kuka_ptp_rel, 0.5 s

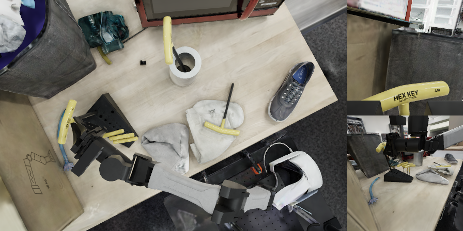R joints 45 131 114 21 21 -10, 530 428 191, 91 40 7, 39 -91 16, 12. Camera 388 178 896, 4 -2 -100, -46 -89 0

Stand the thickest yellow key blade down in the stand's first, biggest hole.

PTP_REL {A1 -1.71, A2 -0.68, A3 -0.94, A4 -0.41, A5 -1.11, A6 5.93}
GRIP(0.0)
